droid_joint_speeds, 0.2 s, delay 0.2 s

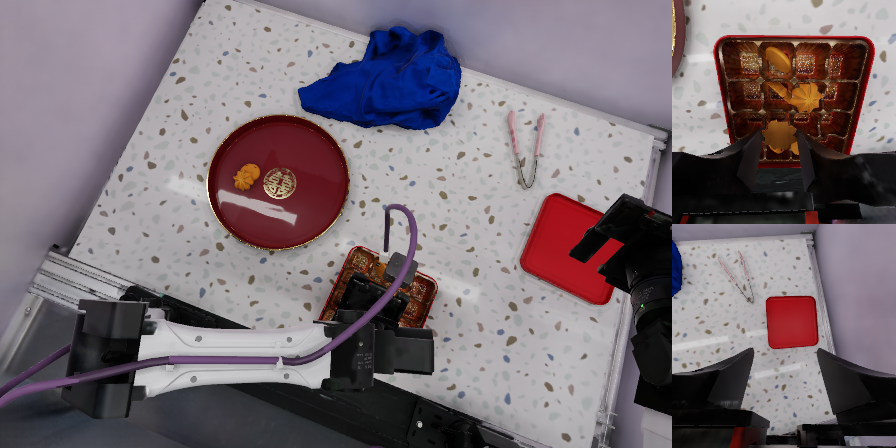R joints -1 76 77 -40 13 0, 362 -348 262, 75 -24 -61, -19 -97 15, 89. L joints -73 109 84 -53 -26 -66, 159 -54 79, 47 -5 -88, -7 -100 1, 47. Camera 153 0 757, 20 8 -98, 35 -94 0

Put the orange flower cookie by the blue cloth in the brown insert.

[0.00, 0.00, 0.00, 0.00, 0.00, 0.00, 0.00, 0.00, 0.00, 0.01, 0.00, 0.00, 0.00, 0.98]
